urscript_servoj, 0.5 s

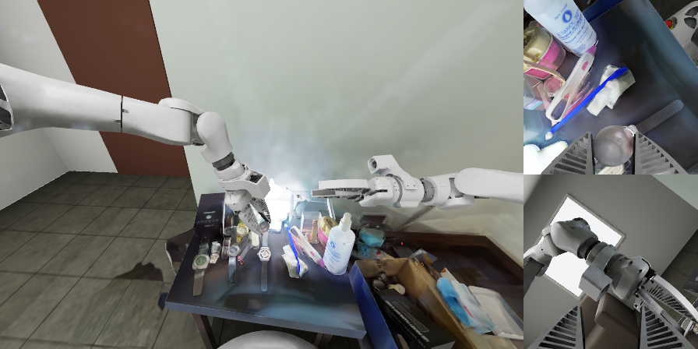R joints 35 -79 -108 -91 101 -30 77, 438 -125 320, 0 100 0, 58 0 -81, 58. L joints -62 47 122 -112 -35 14 -50, 460 21 163, -1 -40 -92, -82 52 -22, 41. Base. Camera 43 26 618, 84 0 -54, 0 -100 0
servoj([0.6109, -1.3724, -1.8846, -1.5836, 1.7542, -0.5308, 1.3401]) # right
rq_move(132) # right
servoj([-1.0898, 0.8268, 2.1241, -1.9633, -0.6113, 0.2364, -0.8795]) # left
rq_move(169) # left
set_base([0.000, 0.000, 0.0000])

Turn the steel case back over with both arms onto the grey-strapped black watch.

servoj([0.6127, -1.3726, -1.8852, -1.5822, 1.7530, -0.5335, 1.3408]) # right
rq_move(129) # right
servoj([-1.0270, 0.3418, 2.1319, -1.7457, -0.6066, 0.5450, -0.9805]) # left
rq_move(182) # left
set_base([0.000, 0.000, -0.0019])
